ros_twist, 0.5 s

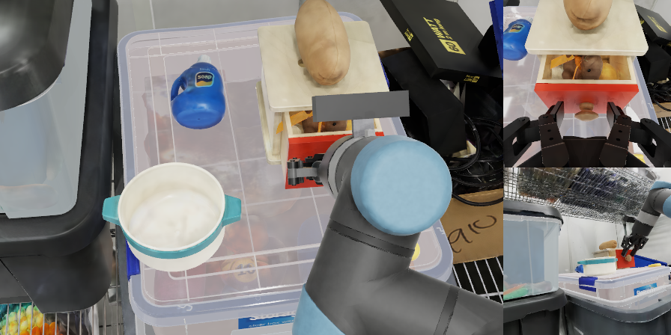R 673 -130 332, 67 1 -75, 1 -100 0, 52. Camera 152 11 999, 62 -5 -79, -7 -100 0

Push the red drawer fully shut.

twist: {linear: {x: 0.021, y: 0.001, z: 0.001}, angular: {x: 0.00, y: 0.00, z: 0.00}}
gripper: {position: 0.052}
